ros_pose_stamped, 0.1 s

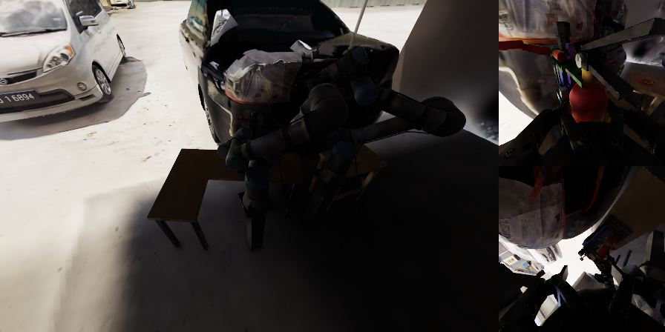R 295 -100 1021, 49 56 -66, -79 -4 -61, 87. L 345 134 750, 57 -75 -34, -80 -60 0, 71. Camera -509 482 1448, 66 -24 -71, -35 -94 0
right_pose: {position: {x: 0.2947, y: -0.0999, z: 1.0212}, orientation: {x: -0.720, y: 0.560, z: -0.021, w: 0.409}}
right_gripper: {position: 0.0872}
left_pose: {position: {x: 0.3448, y: 0.1335, z: 0.7501}, orientation: {x: 0.733, y: -0.367, z: 0.514, w: 0.255}}
left_gripper: {position: 0.0707}

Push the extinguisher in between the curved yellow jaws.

right_gripper: {position: 0.0874}
left_pose: {position: {x: 0.3476, y: 0.1325, z: 0.7489}, orientation: {x: 0.737, y: -0.358, z: 0.517, w: 0.246}}
left_gripper: {position: 0.0306}
